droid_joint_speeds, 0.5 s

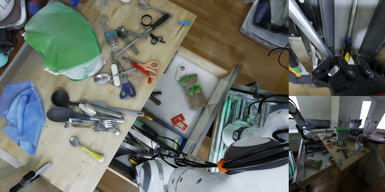R joints 24 36 6 -124 -79 161 119, 480 287 -165, 36 -10 -93, 28 96 0, 36. Camera 497 25 754, 3 -12 -99, -97 -26 0

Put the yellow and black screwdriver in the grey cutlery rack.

[-0.10, -0.33, 0.12, -0.19, 0.38, -0.07, -0.39, 0.59]
